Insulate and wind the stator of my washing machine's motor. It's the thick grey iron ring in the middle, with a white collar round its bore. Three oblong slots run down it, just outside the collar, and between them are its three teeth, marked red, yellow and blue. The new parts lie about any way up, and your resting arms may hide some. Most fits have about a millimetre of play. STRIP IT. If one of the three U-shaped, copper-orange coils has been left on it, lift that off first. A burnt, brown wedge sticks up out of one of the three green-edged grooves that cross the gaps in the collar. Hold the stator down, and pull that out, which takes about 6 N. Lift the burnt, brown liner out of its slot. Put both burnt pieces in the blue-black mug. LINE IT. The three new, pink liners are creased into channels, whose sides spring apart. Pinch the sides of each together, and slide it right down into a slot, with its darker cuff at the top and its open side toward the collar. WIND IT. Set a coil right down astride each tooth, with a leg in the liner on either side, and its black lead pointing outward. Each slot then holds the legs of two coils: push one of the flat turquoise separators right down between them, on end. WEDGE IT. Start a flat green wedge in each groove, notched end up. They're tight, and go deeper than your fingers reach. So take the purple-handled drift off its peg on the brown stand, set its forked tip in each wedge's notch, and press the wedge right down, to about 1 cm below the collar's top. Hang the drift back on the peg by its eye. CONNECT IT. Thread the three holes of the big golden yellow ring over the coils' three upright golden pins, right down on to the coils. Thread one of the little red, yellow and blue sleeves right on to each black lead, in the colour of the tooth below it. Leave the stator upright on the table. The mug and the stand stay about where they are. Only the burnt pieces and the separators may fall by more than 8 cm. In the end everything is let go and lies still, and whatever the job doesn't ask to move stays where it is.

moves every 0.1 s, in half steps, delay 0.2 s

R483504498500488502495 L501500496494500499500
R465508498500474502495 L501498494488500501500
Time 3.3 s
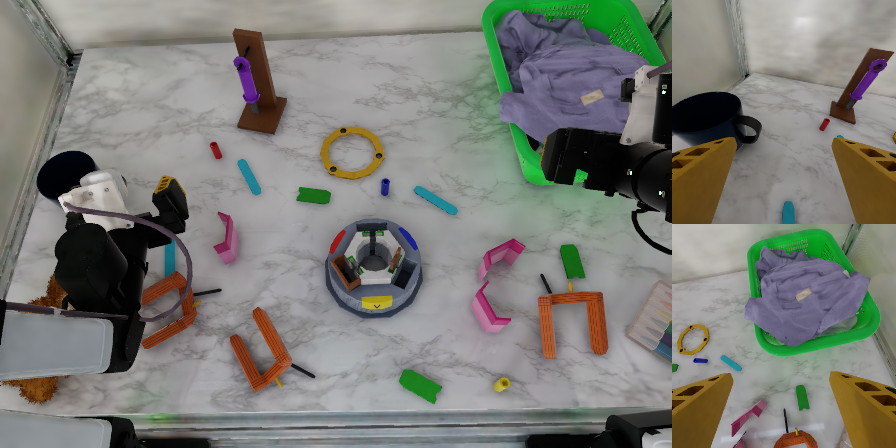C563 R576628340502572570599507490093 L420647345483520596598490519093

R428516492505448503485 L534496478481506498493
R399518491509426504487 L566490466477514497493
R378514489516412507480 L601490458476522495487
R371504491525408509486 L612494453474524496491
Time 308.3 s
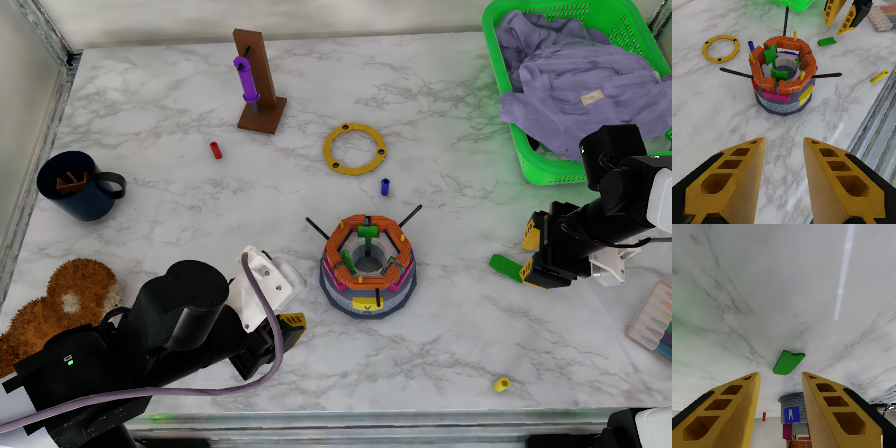C563 R561668319467594507478499402039 L481644297557567547564500423036

R501494506
R501496504
hold
hold
hold
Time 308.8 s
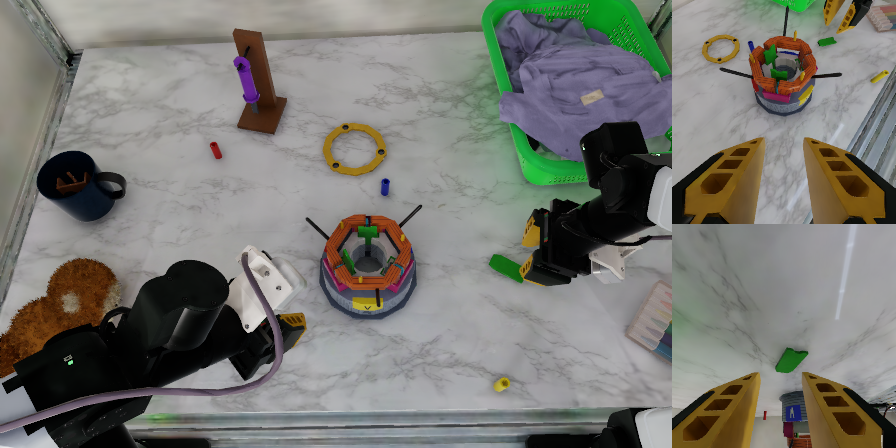C563 R561667320467594507478500402039 L481644297557567547564500423036

R506494488505484495500
R511490477508470492500
R527476447515434484505
R541462419519406477505
R552452396522386470500
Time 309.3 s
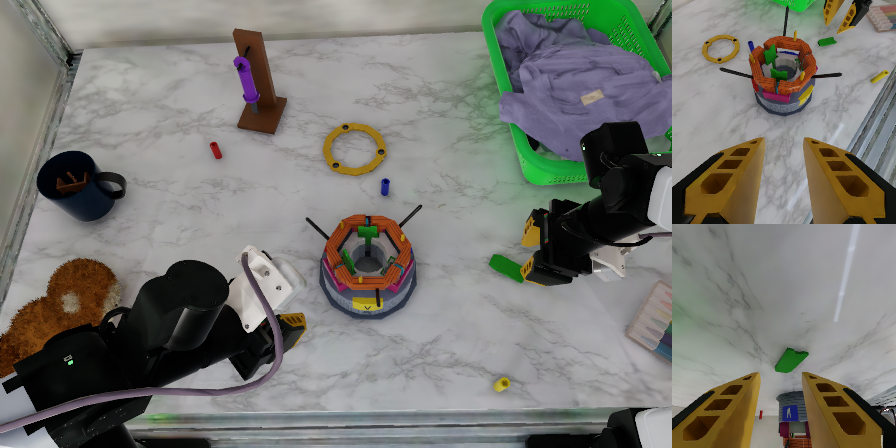C563 R561666320467594508489504401041 L481644297557567547564500423036

R556456378519378467500
R553466385517374465500
R550472396514372464500
R535488422511370467500
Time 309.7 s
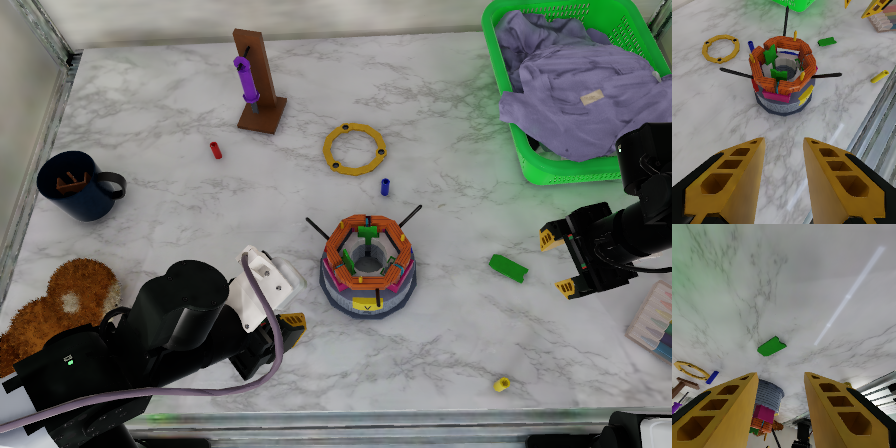C563 R569656310474596511540521411044 L481644297557567547564500423036

R523498441509370467500
R503514477509370469505
R485522508512370473505
R471532527511370475500
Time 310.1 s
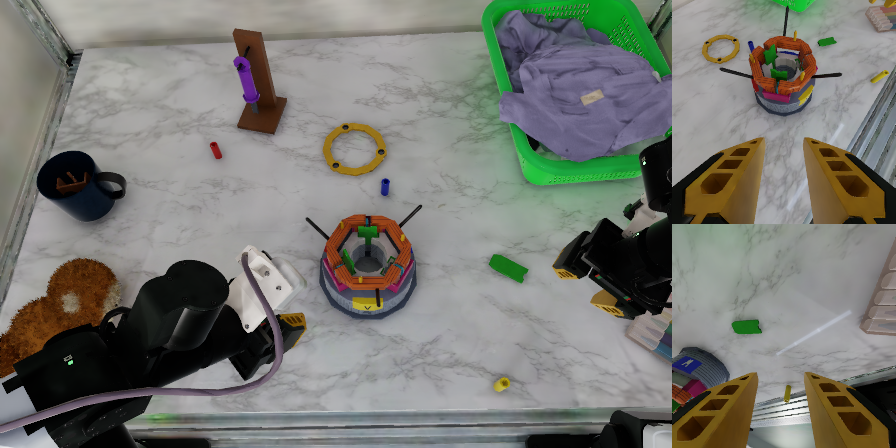C563 R572653303481598507585520451046 L481644297557567547564500423036

R470536548513372476500
R469532561518376479500
R466530567518378481500
R466530563516382482505
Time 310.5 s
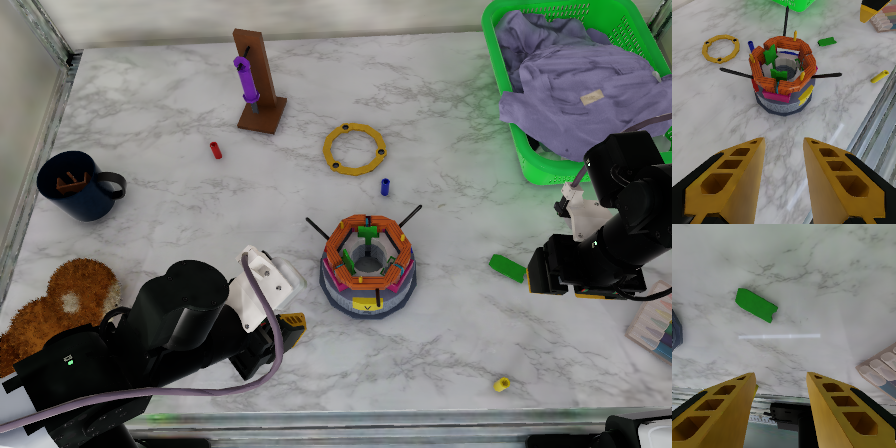C563 R566659307487599498599513510048 L481644297557567547564500423036

R466532563514384482505
R464532558512394483500
R466530555510404483500
R473524543507426486500
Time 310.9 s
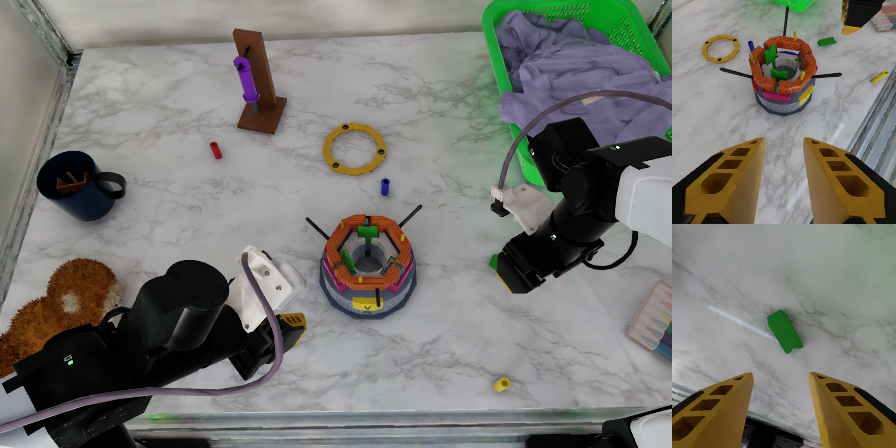C563 R560664316493600497579507560053 L481644297557567547564500423036

R483518533506446490500
R494510520506466492500
R498504511506478492500
R500502508504484493500
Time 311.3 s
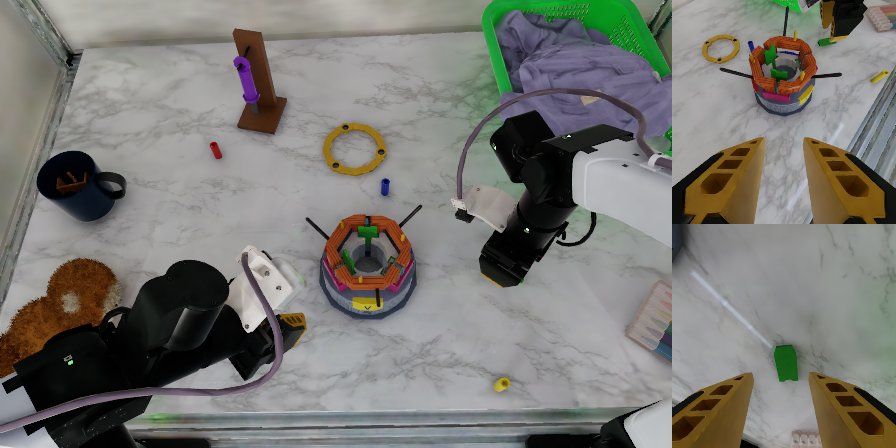C563 R556667321497600497559504580053 L481644297557567547564500423036

R499502506504488493500
R501502506503490493500
R501504504503492495500
R501504504503494495500
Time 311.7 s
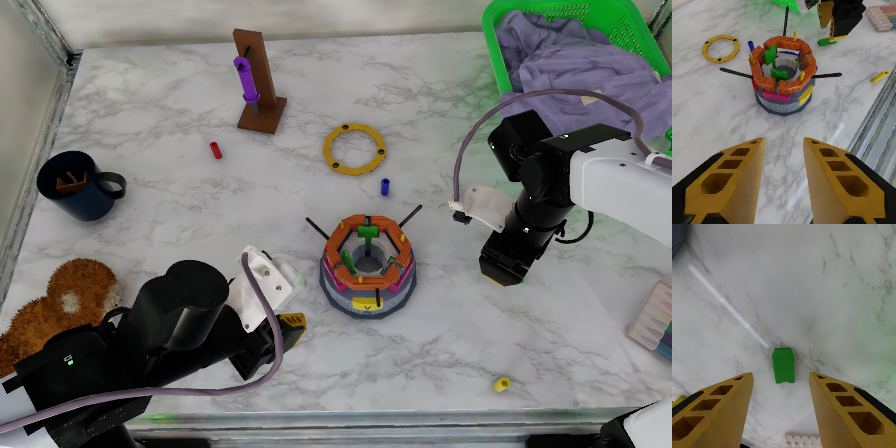C563 R556667321498600498556503583053 L481644297557567547564500423036

R500504502
hold
hold
hold
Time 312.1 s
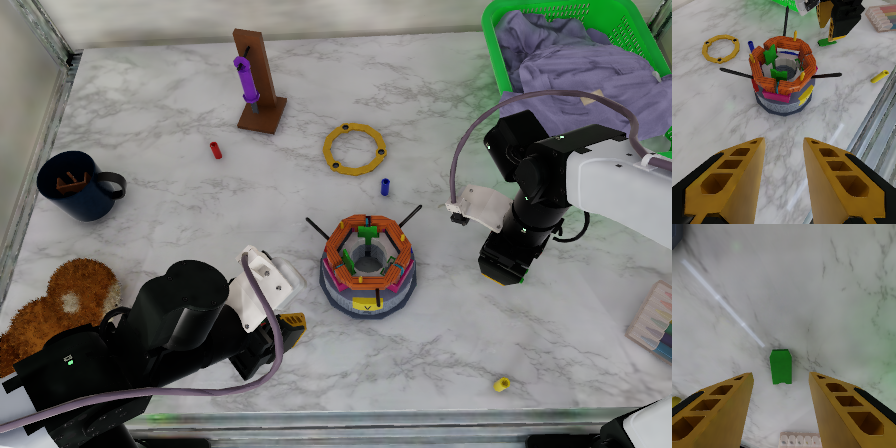C563 R556667322500600500554500584053 L481644297557567547564500423036

R501502498
R501502496
R501502496
R501502496
R502512500500500500500
R500522502500498502500
R501530498
R506536490
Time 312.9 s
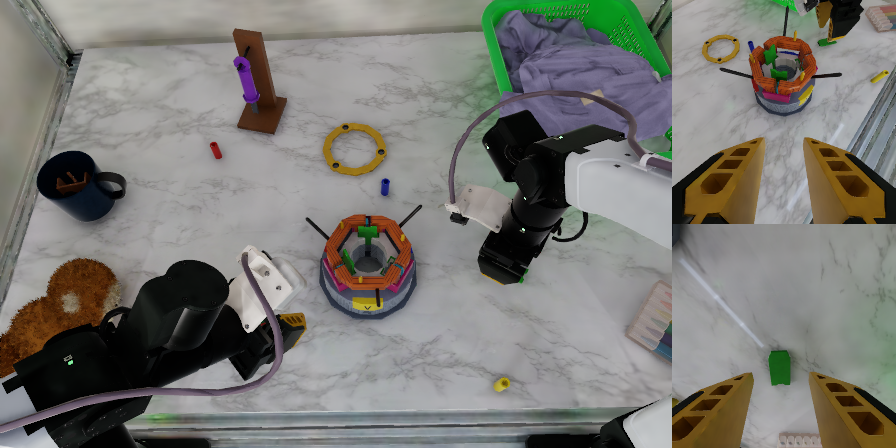C563 R555668323500600501554499584053 L481644297557567547564500423036

R506530490496500499500
R504524493
R505516495
R505508495
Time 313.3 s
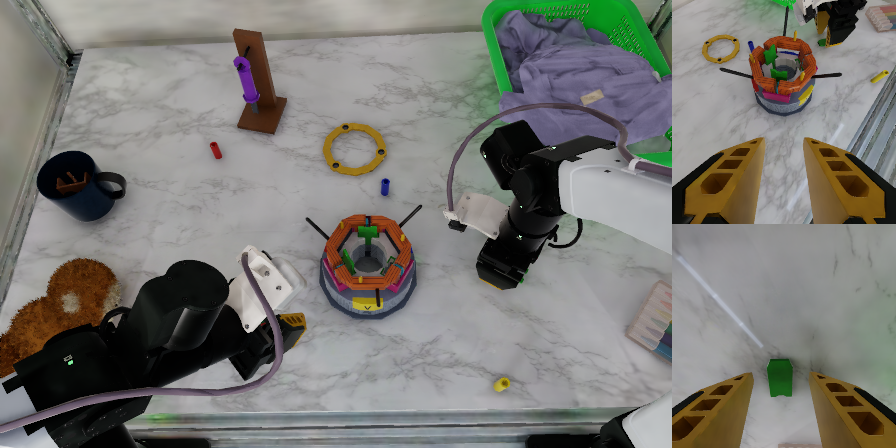C563 R556672322500600499553500585053 L481644297557567547564500423036

R504506493
R504506493
R504506493
R506506492
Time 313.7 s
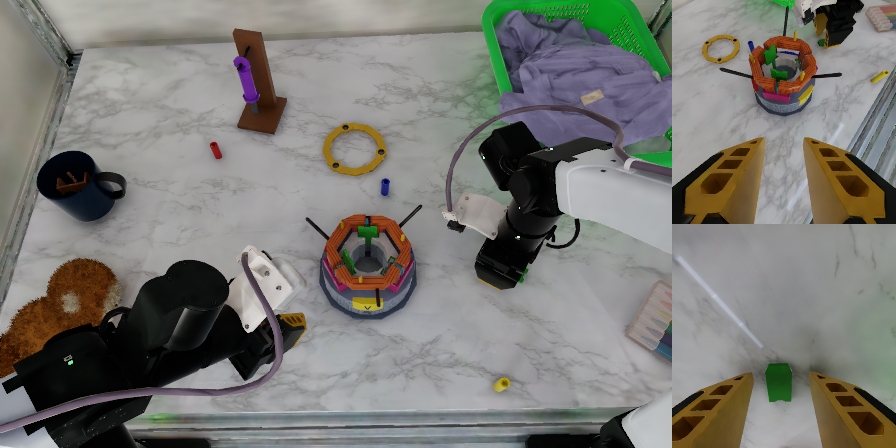C563 R556673323500600500553500585053 L481644297557567547564500423036

R504504493
R504504493
R502504491
R503504493
R503504493
R504504493
R503504493
R502504491498500500460
R502504491498500500460
R503500495500500498467
R505498497500500498476
R505498497500500498476
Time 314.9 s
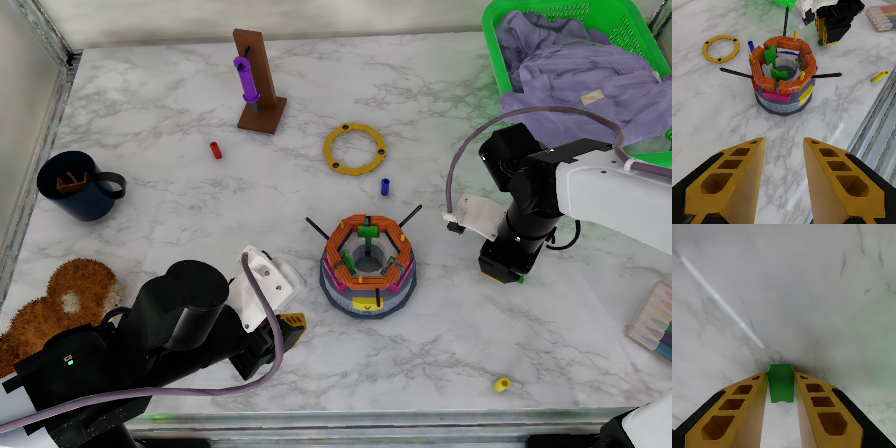C563 R555673322499600499553501585025 L481644297557567547564500423036

R505498497500500498476
R503498497
R503498497
R503498497
R503498497
R503498497
R503498497
R503498497
R503498497
R503498497
R503498497
R503498497
R503498497
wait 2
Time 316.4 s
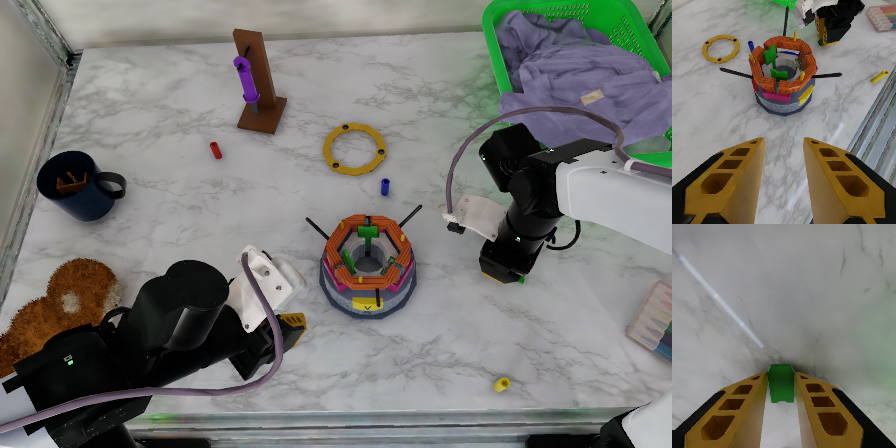C563 R556673322500600499553501585025 L481644297557567547564500423036

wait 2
R502484491496500499490 L506492509492490494500
R503470487 L513486520484480485500
R499440478495516505490 L531466546464454469500
R493410479497534513490 L547444571450432454500
R485380473500572527490 L558426591442416446500
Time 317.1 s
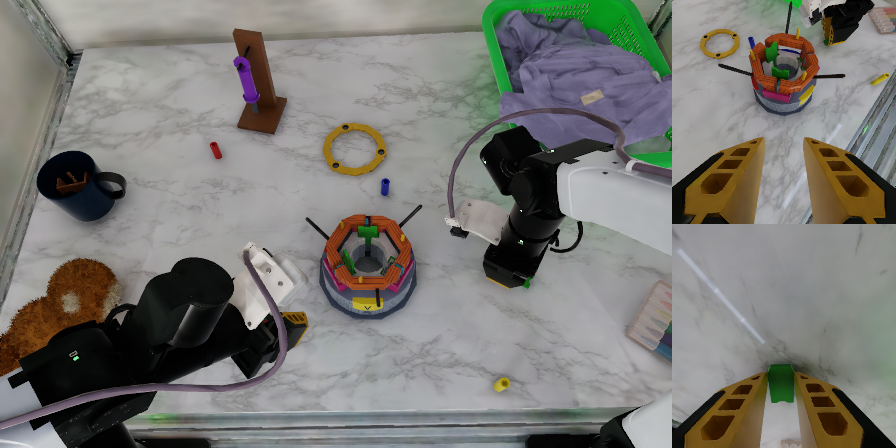C563 R558671318503600495553503585025 L483644298555570546569492428036

R478362466501604539490 L560424599439410442500
R475358454498620546490 L558426599437410443500
R474356449493622549490 L554434598436410447500
R473358455490620554490 L550450591444424455500
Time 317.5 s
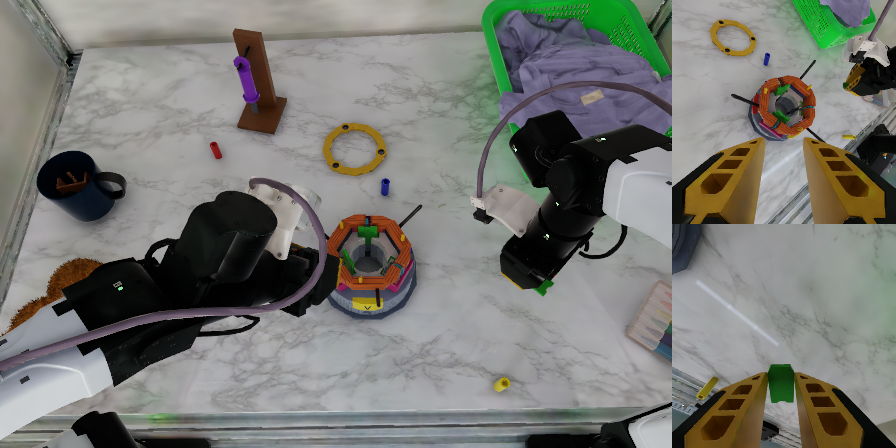C563 R559657313495600497576506565025 L493634311554569548584462461036

R472356461490620556490 L546464584453438466500
R463364484485614557490 L526500558467458481500
R452370507483610559490 L511526539477472491500
R433398548470600558490 L494534518484484500500
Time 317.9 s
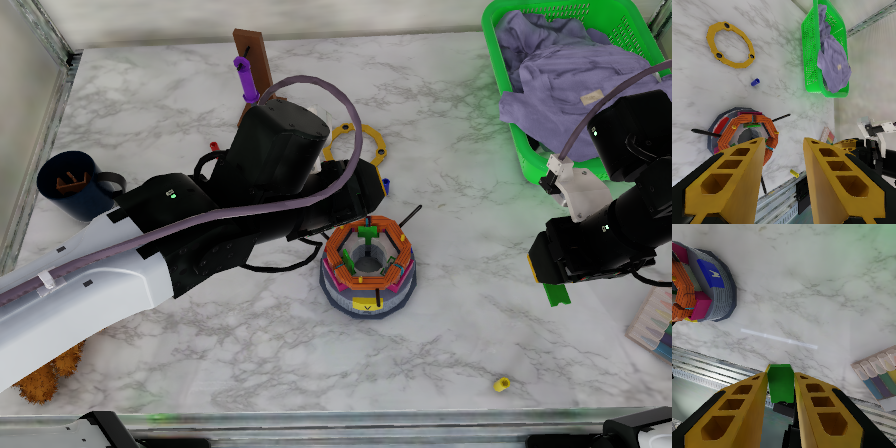C563 R559635303474596507596526506025 L506622329554567551577436503036

R422420578460594559490 L489524513490488502500
R408438608450588557490 L488514511494492501500
R403448623443586556490 L488510511497492503500
R400448628442582552490 L488510511497494503500
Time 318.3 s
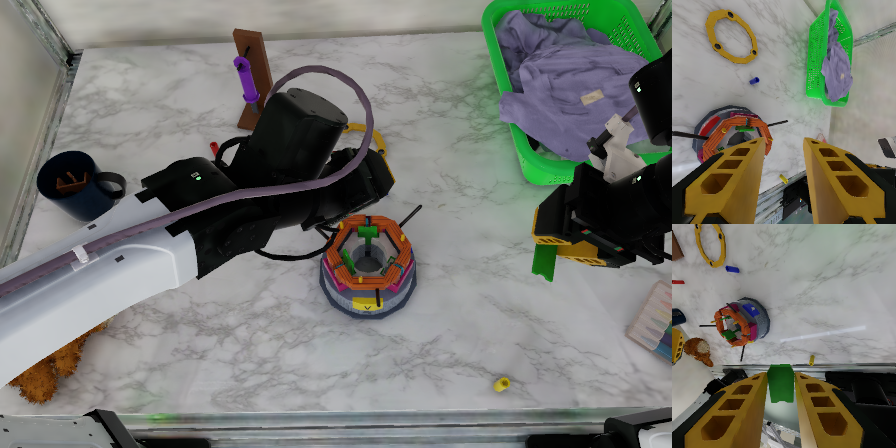C563 R551625311458591507581541457025 L506625329553569550576435510036

R400448626440578553490 L488510511497494503500
R395466606442570550490 L490510509497494503500
R389486587444562550490 L493508506
R380518559449550547490 L496504501
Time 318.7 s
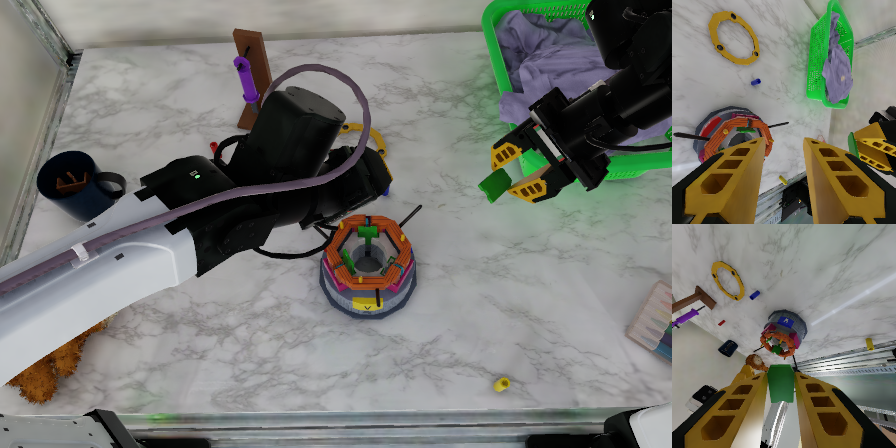C563 R540622330444583501549534420025 L505626330552569550576436512036

R374538552458542547490 L496502501
R379558528458534541490
R388576512453528536490
R409560513464520529490
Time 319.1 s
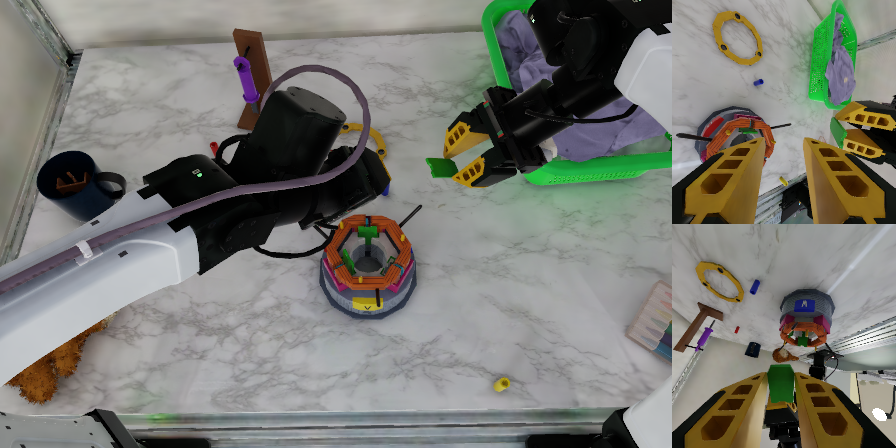C563 R525630333433574493526515405025 L505626331551570550576436513036

R428538517473514527490
R448506522489510523490
R460492522495506522490
R467488518498504519490
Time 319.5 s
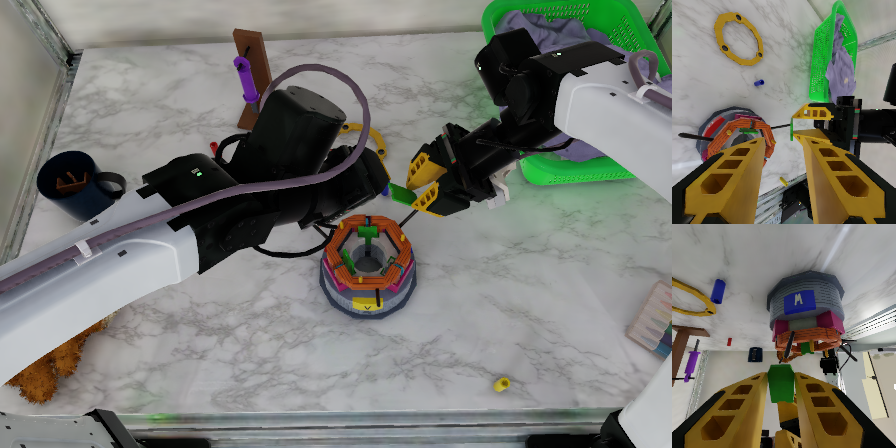C563 R517641332429569487517499402025 L505626331550570550576436513036

R469488516498502517490
R470490513498500517490
R472488513498500517490
R476490512499498515490
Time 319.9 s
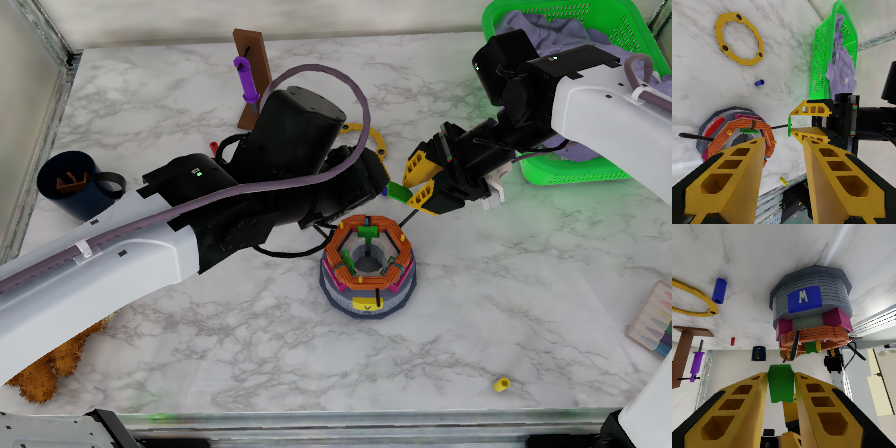C563 R516640332428568488515499401025 L505626331550570550576437513036

R481490508500500510490
R487488507502500508490
R493488506
R497490505
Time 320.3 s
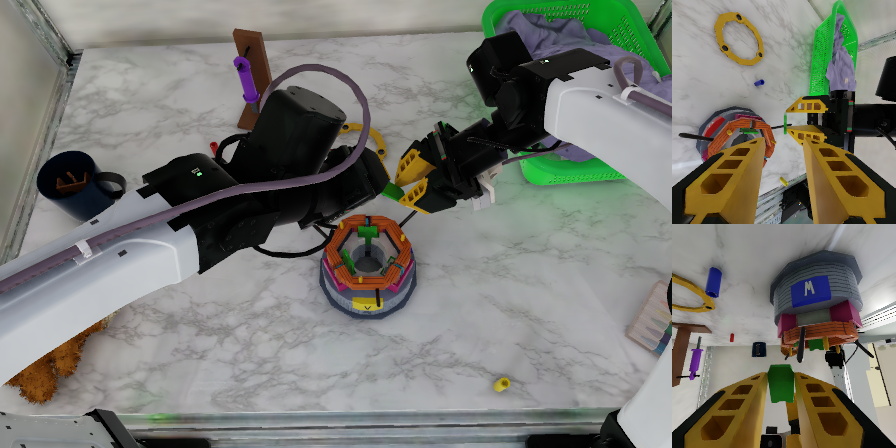C563 R513640333424564487516498401025 L505626331550570550576437513036

R501494504
R501494504
R503496503
R502498501
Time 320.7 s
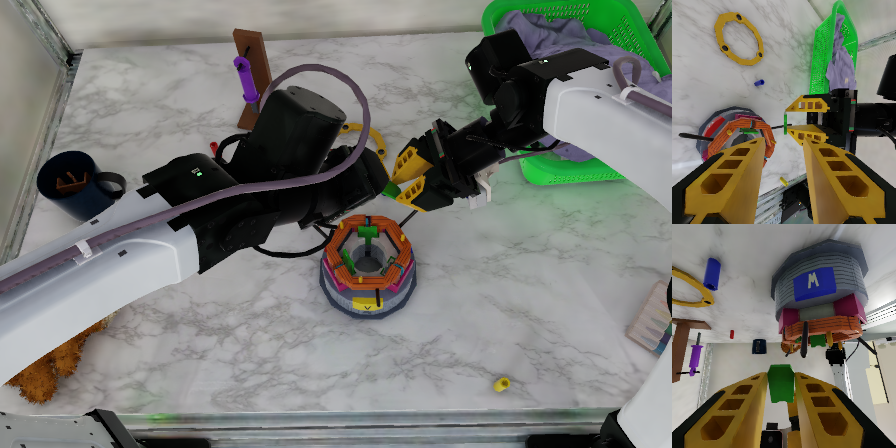C563 R513640333423563487516499401025 L505626331550570550576437513036

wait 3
L506502507502502500500
L513506513
L516512517
L521514518
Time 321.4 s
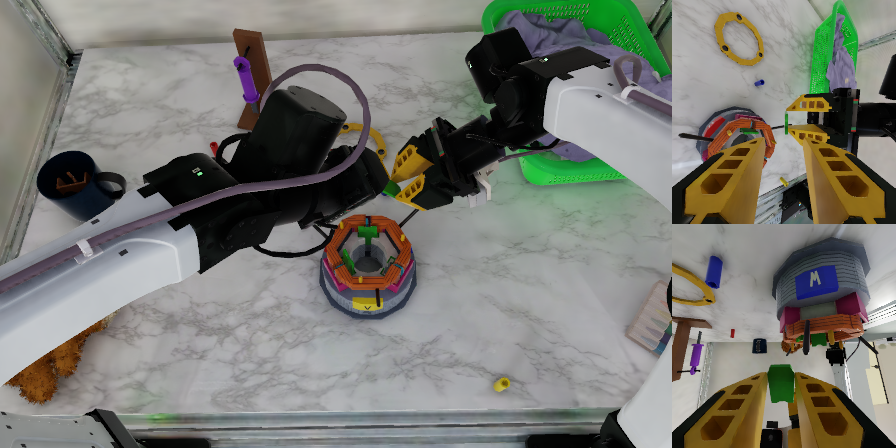C563 R513639334423563487516499401025 L505627331550571550576437514036

L521510520505502495500
L524506523507502494500
L523502521508502492500
L523502519507502494500
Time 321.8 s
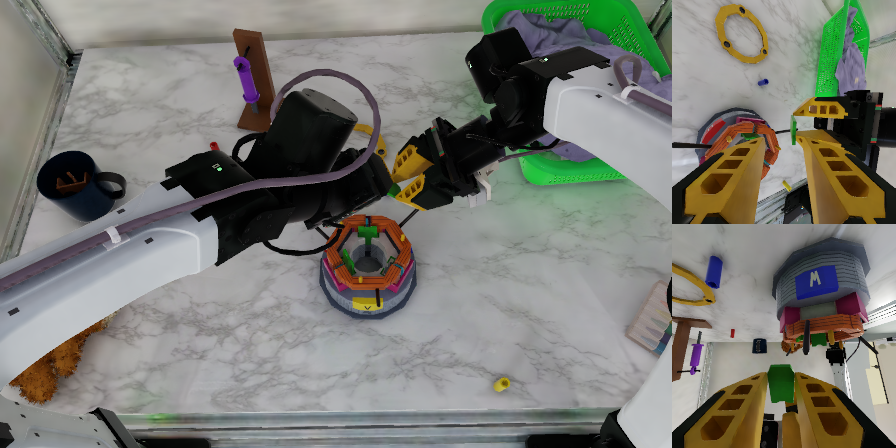C563 R513639334423563487516499401025 L506632333548573548578439515036

L520496516507502494500
L517492512507504494500
L514486509508504492500
L514484509508504492500
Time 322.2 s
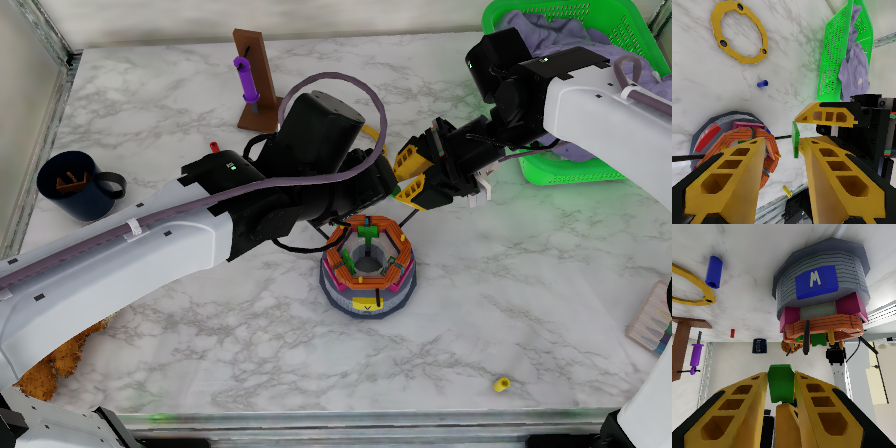C563 R513639334423563487516499401025 L508634334548574548578440515036

L512484507508504492500
L512486506507504494500
L509490504505504495500
L506494501
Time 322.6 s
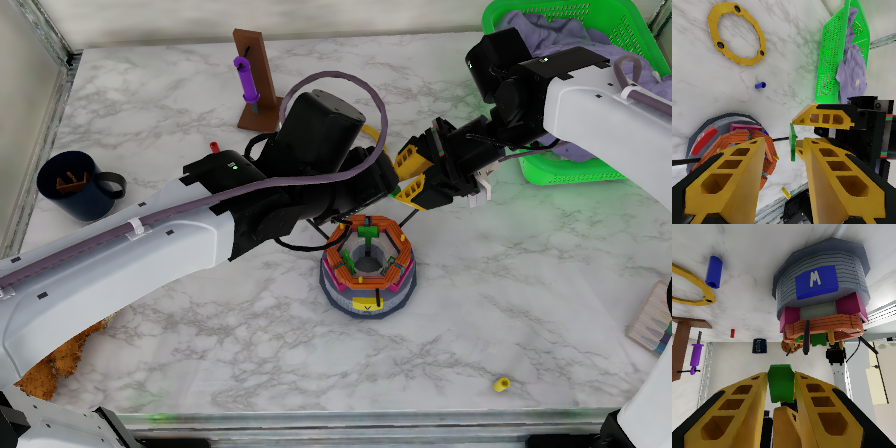C563 R513639334423563487516499401025 L508633335549572550577438514036

L504496499
hold
L501502496
L499504496
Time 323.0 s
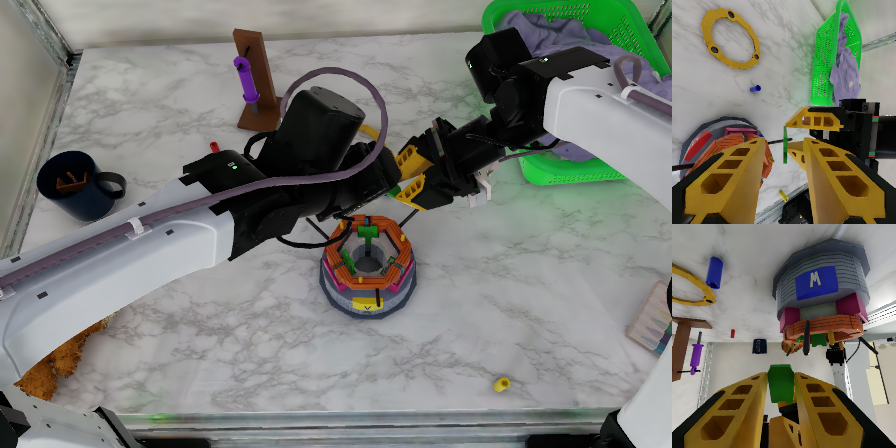C563 R513639334423563488516500401025 L509632336550570551576436513036

L499504496
L499502496
L499502496
L497502497
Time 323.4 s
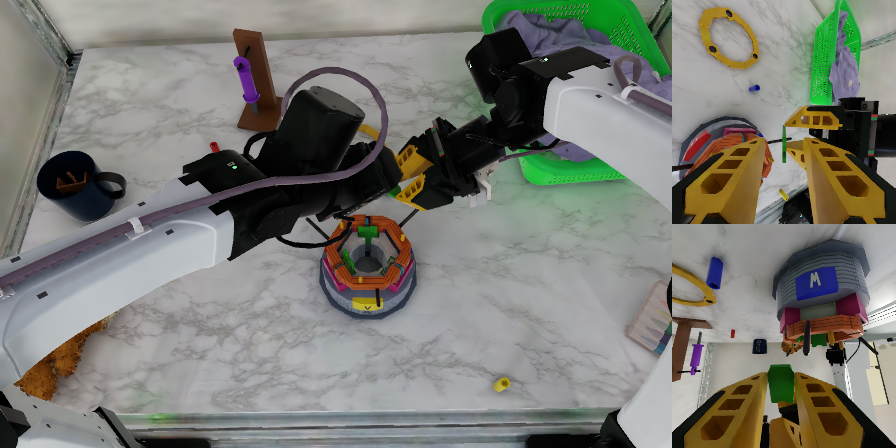C563 R513639334424563488516500401025 L509632336551570550576436512036

L497502497
L497504497
L498502499500498502465
L498502499500498502465
L500500498500498500486
hold
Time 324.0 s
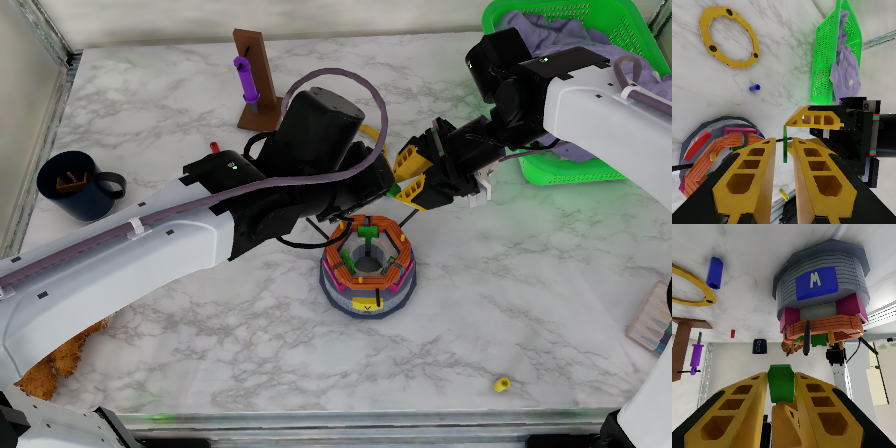C563 R513639334424563488516500401025 L509632336551570550576436512003

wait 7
L496500501
L496500501
hold
hold
hold
hold
R500498500500500500514
R500498500500500500512
R500498500500500500510
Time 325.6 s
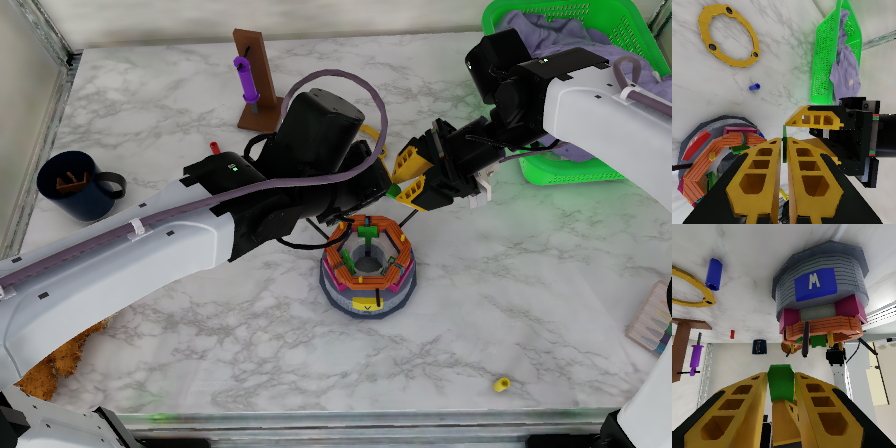C563 R513640334424563487516499401026 L509632336551570550576436512003

L502494500
L504494499
L504494499
R514488497498498500500 L504494499
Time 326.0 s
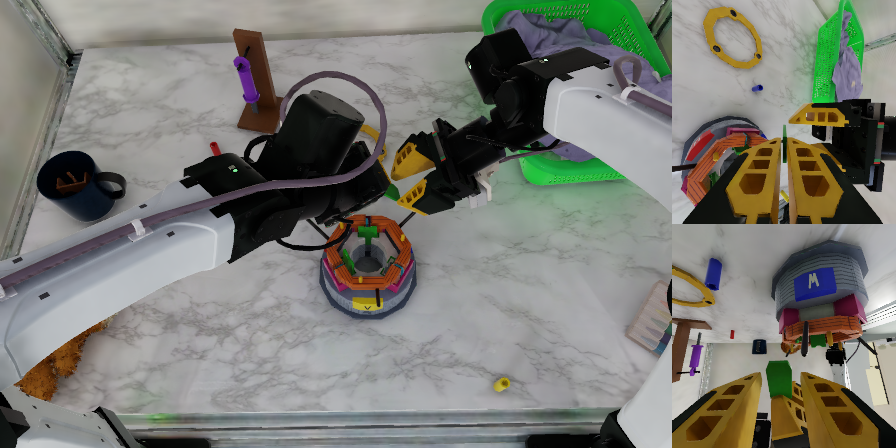C563 R513640333424563487516499401036 L509633336550570551576437513003

R531476493496496499500 L502494500
R538464504502494501500 L502494500
R541452519511496504500 L504494499
R528464516524488507500 L504496499
R515478503534478506500 L504496499
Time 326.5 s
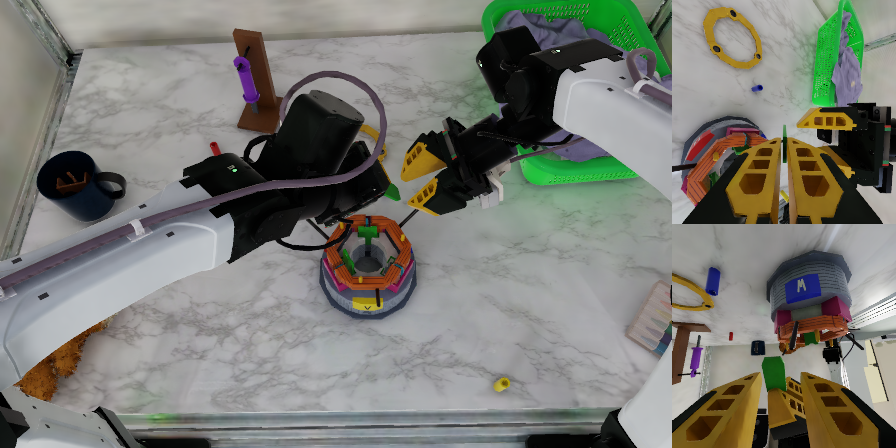C563 R518636334425564486516498401036 L509633336550570551576437513003

R510486491565456507500 L502496500
R515492484593436509500 L502496500
R520502479610426507500 L502496500
R521508485620422505500 L504496499
